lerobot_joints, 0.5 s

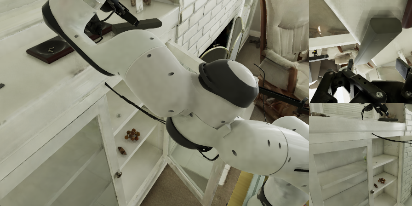R joints 47 60 -99 -60 22 86 84, 659 -126 769, -6 -74 -67, 94 -28 22, 80. Camera 144 496 1088, 41 -62 -67, -83 -55 0
{"j1.pos": 47.5, "j2.pos": 60.2, "j3.pos": -98.7, "j4.pos": -59.8, "j5.pos": 21.6, "j6.pos": 86.1, "j7.pos": 83.7, "grip.pos": 96}

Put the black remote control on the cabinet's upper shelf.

{"j1.pos": 51.0, "j2.pos": 62.7, "j3.pos": -99.3, "j4.pos": -67.7, "j5.pos": 21.4, "j6.pos": 92.0, "j7.pos": 84.8, "grip.pos": 96}
